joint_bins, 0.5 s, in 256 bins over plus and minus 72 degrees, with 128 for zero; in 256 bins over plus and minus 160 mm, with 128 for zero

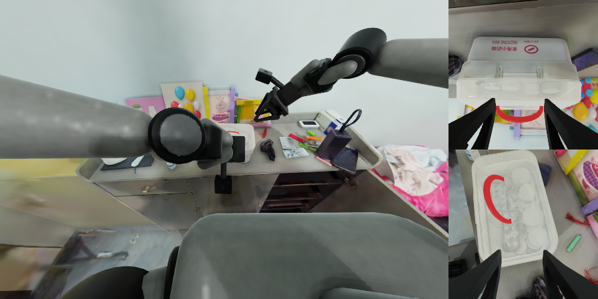R joints -73 66 -56 -123 61 41 -38, 459 -53 201, 18 65 -74, 96 -28 -1, 40. L joints -119 65 -113 -146 -49 1 -52, 340 63 149, 64 -3 -77, 5 100 1, 49. Torso joints 688. Base. Camera 67 61 440, 69 2 -72, 0 -100 -2

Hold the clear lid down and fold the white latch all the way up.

done
